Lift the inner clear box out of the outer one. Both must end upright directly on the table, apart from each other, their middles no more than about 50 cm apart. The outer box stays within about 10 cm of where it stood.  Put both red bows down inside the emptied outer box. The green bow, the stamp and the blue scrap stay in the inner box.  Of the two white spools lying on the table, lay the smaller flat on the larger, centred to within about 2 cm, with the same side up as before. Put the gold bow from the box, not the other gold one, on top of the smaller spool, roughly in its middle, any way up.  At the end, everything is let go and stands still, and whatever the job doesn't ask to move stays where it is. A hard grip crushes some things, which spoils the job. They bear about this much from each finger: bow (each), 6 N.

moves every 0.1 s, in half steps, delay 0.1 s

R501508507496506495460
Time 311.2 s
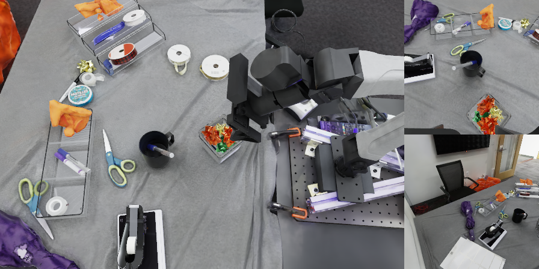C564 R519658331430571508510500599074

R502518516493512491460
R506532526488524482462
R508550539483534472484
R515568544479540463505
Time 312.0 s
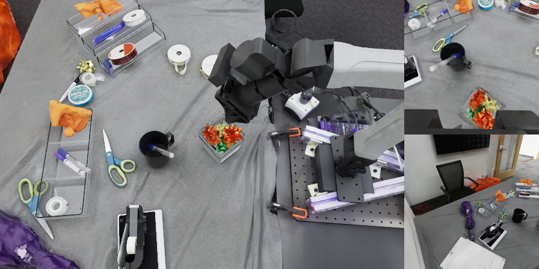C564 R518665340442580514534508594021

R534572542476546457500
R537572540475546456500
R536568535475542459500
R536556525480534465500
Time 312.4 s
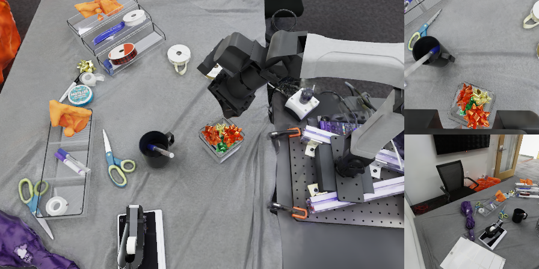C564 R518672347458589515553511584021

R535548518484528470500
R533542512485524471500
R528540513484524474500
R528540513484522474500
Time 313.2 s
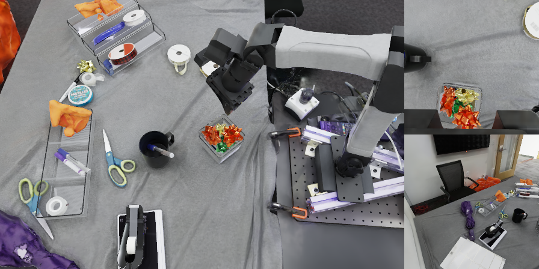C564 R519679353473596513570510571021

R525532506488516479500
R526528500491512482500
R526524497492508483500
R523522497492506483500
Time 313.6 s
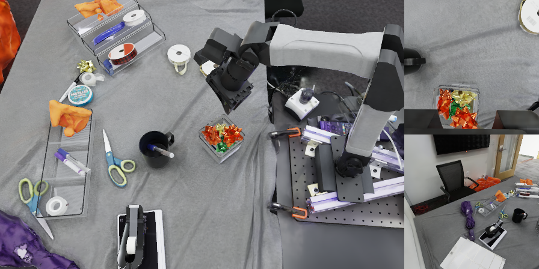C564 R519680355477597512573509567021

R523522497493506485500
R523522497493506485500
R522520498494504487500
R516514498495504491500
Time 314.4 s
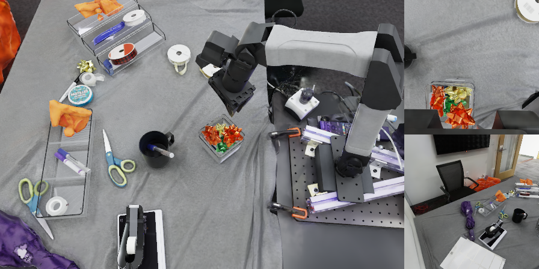C564 R522682354484598509576506565021

hold
R495518507
R492532512
R485546517
R483552521
R481550518502498506500
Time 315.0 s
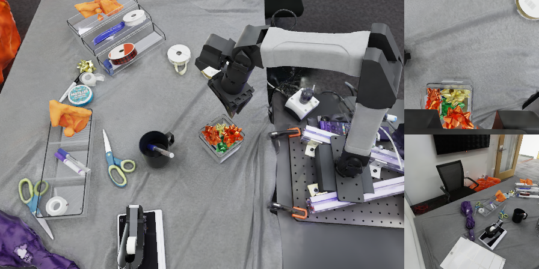C564 R522687355487599508577505564021

R481546515503496508500
R480542511505496509500
R480538511505496509500
R482530509503496508500
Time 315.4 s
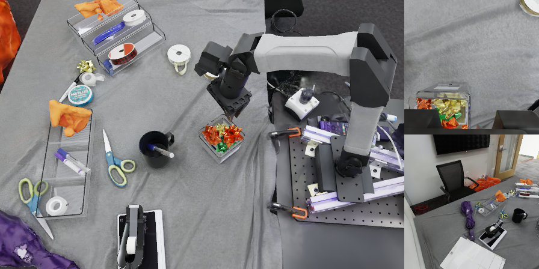C564 R522693356488599508577505563021

R483526508503496508500
R485524507503496508500
R488524507503496508500
R488524507503496508500
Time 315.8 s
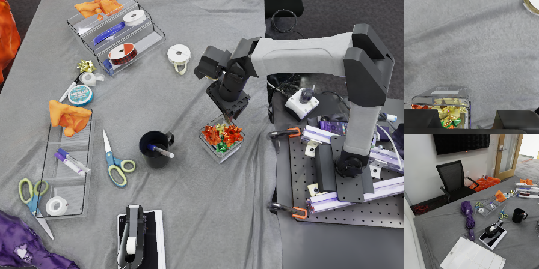C564 R522697356487599508577505563021

R489524506503496508500
R492524503502496506500
R492520503502496506500
R491514505502496506500
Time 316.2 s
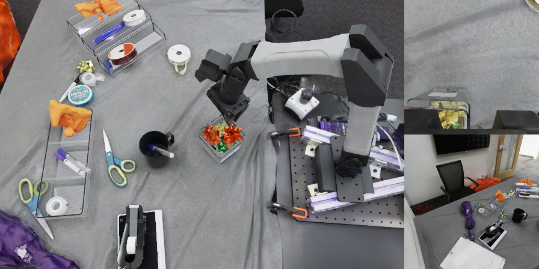C564 R522700356487599508577505563021

R489508506503496508500
R489506506502496506500
R491506505502496506500
R491506505502496506500
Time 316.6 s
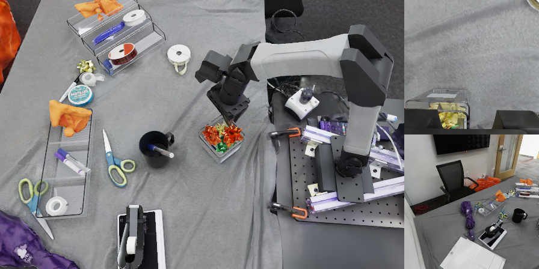C564 R522700356486599509577505563021

R492506503502496506500
R495502504
R495500504
R497496502
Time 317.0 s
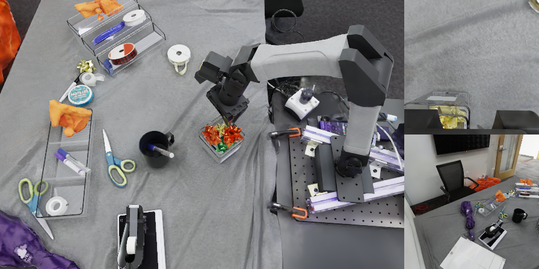C564 R521701357485598509576506564021

hold
hold
R500496497
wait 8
R500498497500500500479
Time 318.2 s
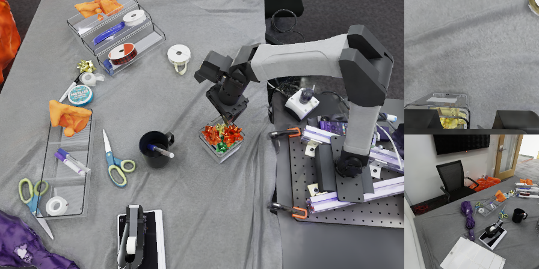C564 R521701357484598510576506565021

R500498497500500500479
R500498497500500500492
hold
hold
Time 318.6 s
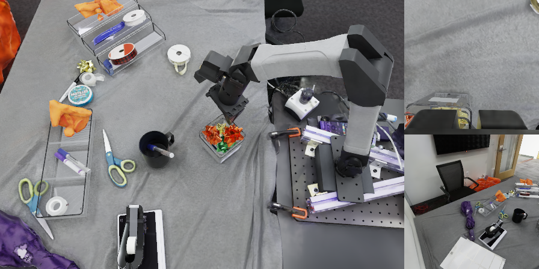C564 R521701357483598509576507565002

hold
R503484500
R502472499
R503458500
R500444500
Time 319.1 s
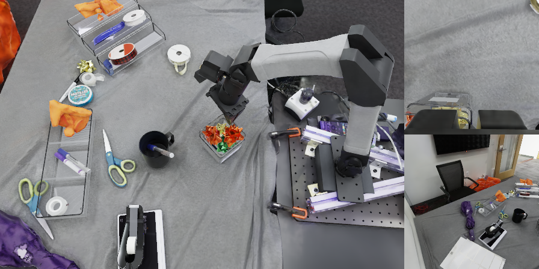C564 R521701357484598509576507565001

R498430501
R496420501500498503500
R494410502499498506500
R496406501498498507500
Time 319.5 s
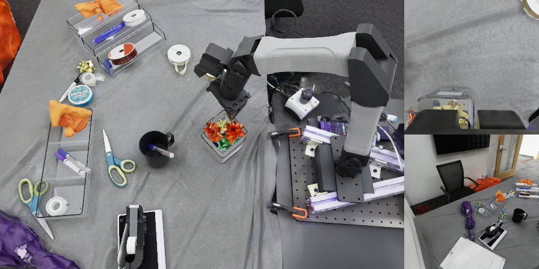C564 R521693357484598509576506565001

R500414500497498505500
R503424498495498504500
R506448498494498502500
R506464498494498502500
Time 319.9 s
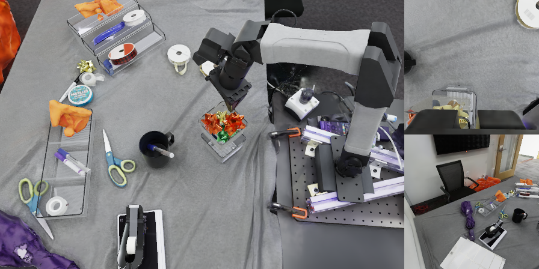C564 R520683357482598509576507565001

R504476499
R498476501497498505500
R494476502498498507500
R492476503498500507500
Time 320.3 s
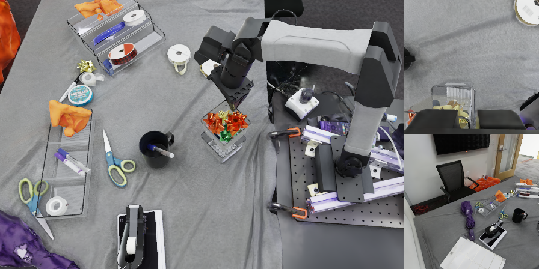C564 R521682357484598508576507565001

R492478503499500508500
R494484502
R497492500
hold
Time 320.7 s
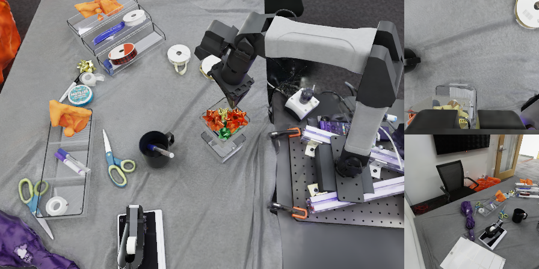C564 R521679357481598507575510565001

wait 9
R495504478502492499500
R491506453502484499500
R488510428502476499500
R487512406502468499500
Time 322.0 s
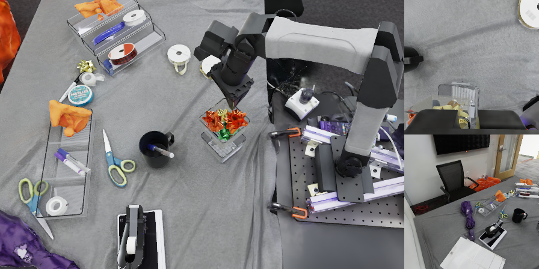C564 R520679355480598506573511567001

R493512414502470499500
R491512418500472500500
R489512419501472502500
R491512425501474502500
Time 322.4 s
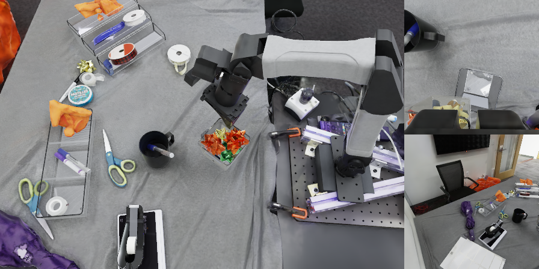C564 R518680341481598503562510578001

R490512416501470502500
R490512413501470502500
R489514422501472502500
R489520419501470502500
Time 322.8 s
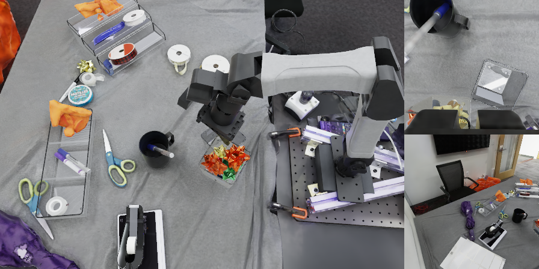C564 R517680328481598500549510586001

R486524419501468502500
R487528426500472500500
R487550436500476500500
R488574446500482497500
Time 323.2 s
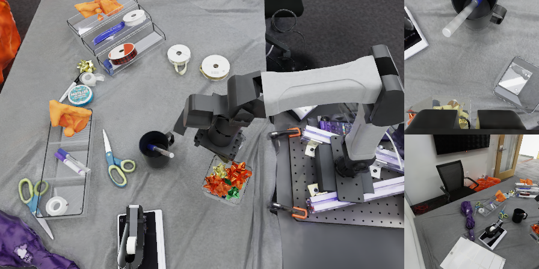C564 R516680317479598497536511593001

R490600462500488497500
R496610475501492494500
R496596485501496494500
R491580489
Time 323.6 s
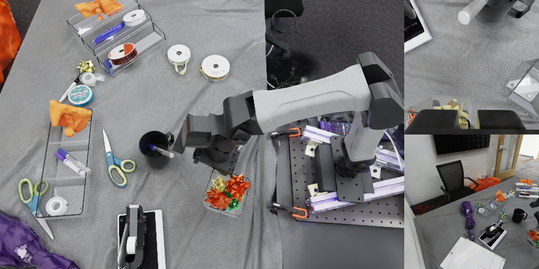C564 R516690312480598496531510595001

R488568489
R494564489
R500558490
R503556490
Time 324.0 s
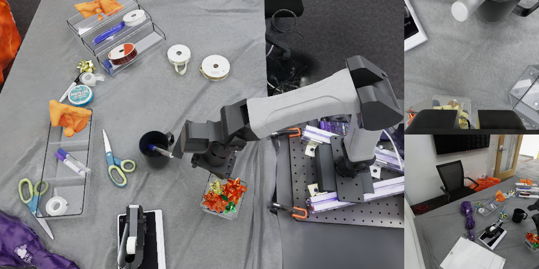C564 R514697312479598496531511595001

R504552489
R507552489
R510552490
R510552490501498494500
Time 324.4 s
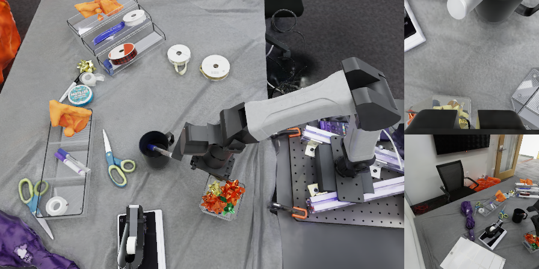C564 R513699312478597496531511595001

R510552490501498494500
R510546490501498494500
R510542490501498494500
R510536490501498494500
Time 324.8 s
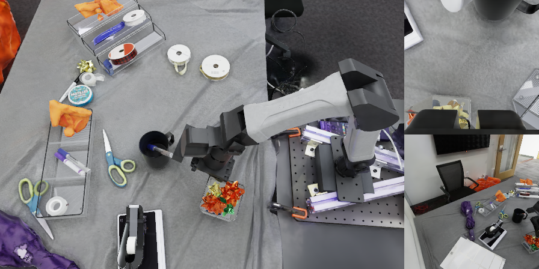C564 R513702312478597496531511595001

R510536490501498494500
R513536490501498492500
R514536489501498492500
R514532492501498492500
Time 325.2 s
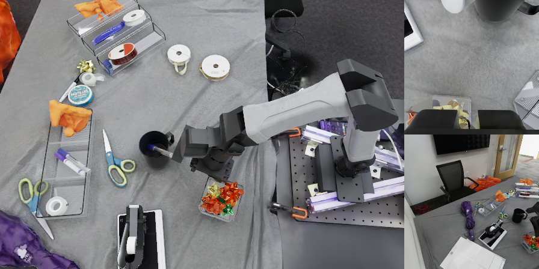C564 R513703312478597496530511595001

R511518494
R500504497
hold
hold
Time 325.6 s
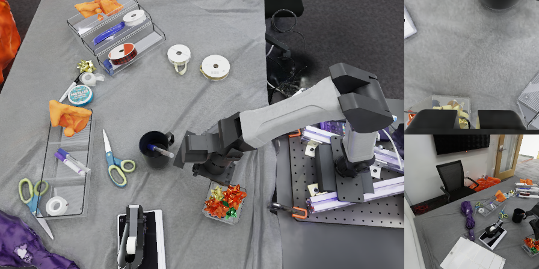C564 R515706311481598496530510595001

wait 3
R497500500500500503518
R497498500500500503518
R497500500500500503516
hold
R507500502
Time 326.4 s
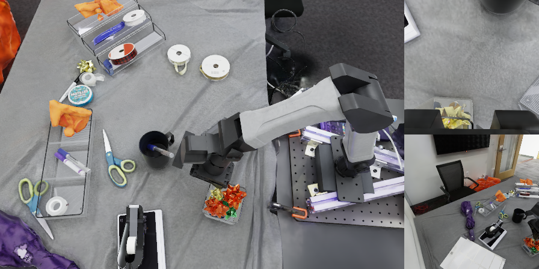C564 R514706311479598496529511595019

R508500504
R507500502
R504474502
R502450503
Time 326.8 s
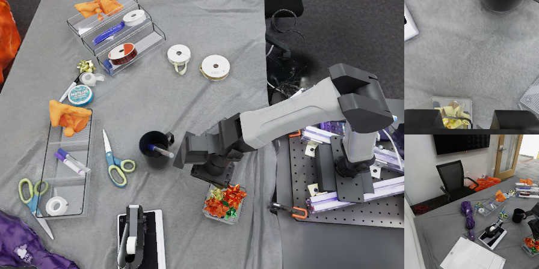C564 R515707311480598496529510595019

R503424498502498499500
R502400493501496502500
R501406489504480505500
R510426487507466505500
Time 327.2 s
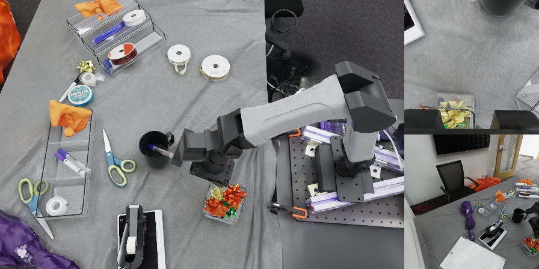C564 R514700310480598495528510595019

R517450486510454503538
R521462488514448502538
R516460488514446504524
R508454488513444507500
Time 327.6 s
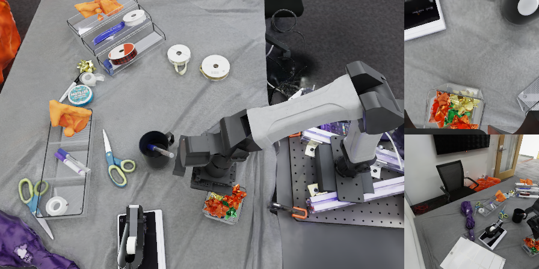C564 R516696307480598494510508599056

R506450488513444510500
R504448489513444510500
R506450488513444510500
R504452489513444510500
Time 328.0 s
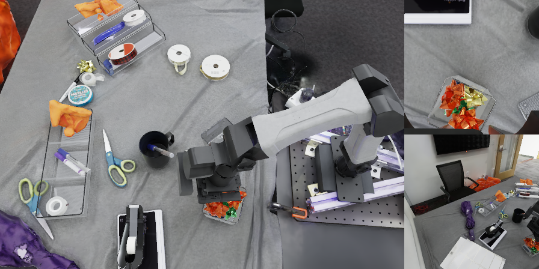C564 R518693303479598493484504599056

R503454495513450510500
R503458498512456508500
R500460503509470508500
R498464507508480507500
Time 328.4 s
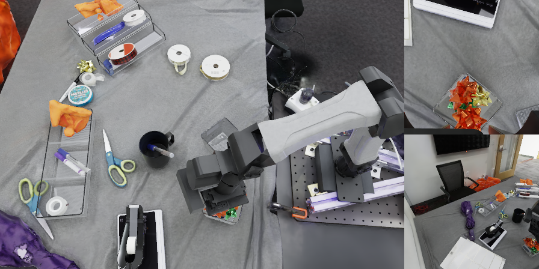C564 R519691301479597491462500593056

R499466508505488506500
R499468508504492505500
R498468507504494505500
R498468507504494505500
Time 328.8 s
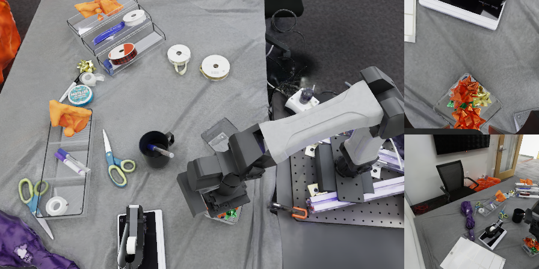C564 R519690301478597491458499591056

R498472507504496505500
R499482506
R502494503
R501504502
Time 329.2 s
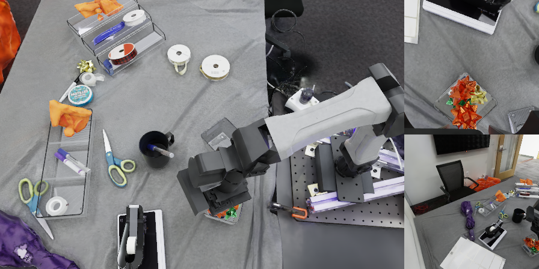C564 R518686302476597492456496590056

R503506500
R499504498
R499504498
R499504498
R499504498
R499504498
R499504498
R499504498
R499504498
R499504498
R499504498
R500504500
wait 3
R502520499501500494500
R504536499503500490500
R506550498503500485500
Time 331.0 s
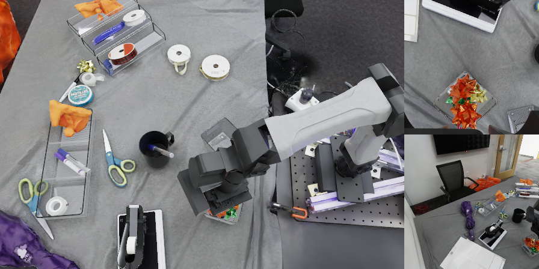C564 R519687302477597493456496589056

R509556498505498483500
R509552498503500485500
R509544498503500488500
R508540501503500488500
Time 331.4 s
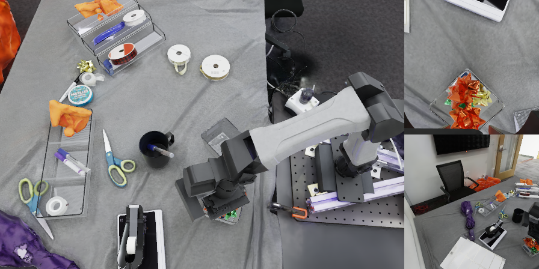C564 R520695302486599495455498589056

R508540501503500488500
R508538501503500488500
R508532501503500490500
R506520501
